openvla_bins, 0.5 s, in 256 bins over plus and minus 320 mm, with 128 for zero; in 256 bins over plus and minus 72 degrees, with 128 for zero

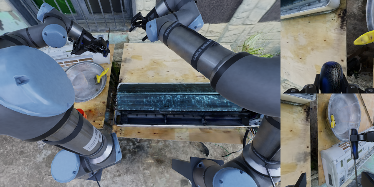R -21 -312 693, -67 30 68, -74 -30 -60, 88. L -202 -244 750, 59 26 77, -81 14 57, 36. Camera 761, -5 -42 -91

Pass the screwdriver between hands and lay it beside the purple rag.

128 128 128 128 128 128 255 73 148 134 135 112 145 1
